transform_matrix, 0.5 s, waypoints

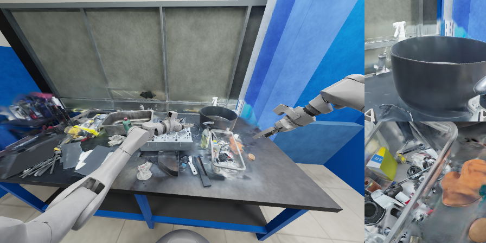R 559 -478 266, 34 31 -89, 37 -91 -18, 119. L 729 -15 263, 72 -63 -27, -66 -75 0, 99. Base. Camera 51 26 665, 86 -1 -50, 0 -100 2
right matrix: 0.865 0.367 0.343 0.559 0.263 -0.912 0.315 -0.478 0.428 -0.182 -0.885 0.266; gripper: 0.119
left matrix: 0.205 -0.658 0.724 0.729 -0.175 -0.753 -0.635 -0.015 0.963 0.004 -0.270 0.263; gripper: 0.099
base: 0.000 0.000 0.000

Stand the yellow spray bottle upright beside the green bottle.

right matrix: 0.864 0.367 0.343 0.559 0.263 -0.912 0.315 -0.478 0.429 -0.182 -0.885 0.266
left matrix: 0.194 -0.784 0.589 0.678 -0.234 -0.620 -0.749 -0.105 0.953 0.008 -0.304 0.239; gripper: 0.100
